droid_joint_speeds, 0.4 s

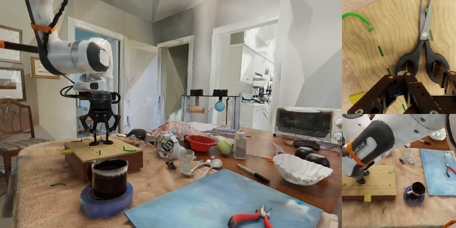R joints -8 10 36 -142 -18 148 153, 408 225 78, -1 -3 -100, 94 -35 0, 31. Camera 166 -401 233, 68 73 -9, 74 -68 3

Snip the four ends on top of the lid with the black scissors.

[0.01, 0.04, -0.02, 0.00, -0.05, 0.03, 0.01, 0.45]
